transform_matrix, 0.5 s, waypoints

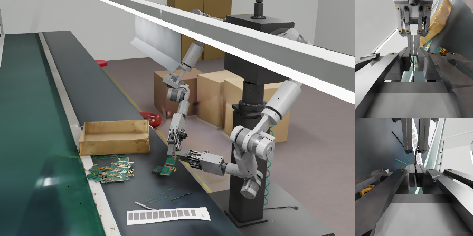R 388 82 130, 49 72 -50, 39 33 86, 2. L 353 117 133, 63 -77 1, -39 -33 -86, 12. Camera 934 1677 917, -32 -88 -34, -94 34 0
right matrix: -0.779 0.395 0.487 0.388 0.615 0.328 0.717 0.082 0.123 0.858 -0.498 0.130; gripper: 0.002
left matrix: -0.667 -0.395 0.632 0.353 -0.540 -0.328 -0.775 0.117 0.513 -0.858 0.005 0.133; gripper: 0.012

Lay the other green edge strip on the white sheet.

right matrix: -0.779 0.396 0.486 0.388 0.614 0.329 0.718 0.082 0.124 0.858 -0.499 0.130; gripper: 0.000
left matrix: -0.662 -0.402 0.632 0.346 -0.540 -0.329 -0.775 0.110 0.520 -0.854 0.001 0.139; gripper: 0.000
